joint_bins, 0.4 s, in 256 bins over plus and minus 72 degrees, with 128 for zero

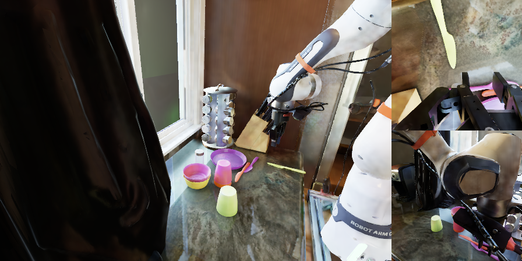R joints -27 -13 -27 -154 -8 142 -30, 246 -319 143, -1 1 -100, 29 96 1, 36. Camera 234 544 534, 40 -83 -39, -90 -44 0

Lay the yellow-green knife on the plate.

132 150 114 124 148 151 89 104
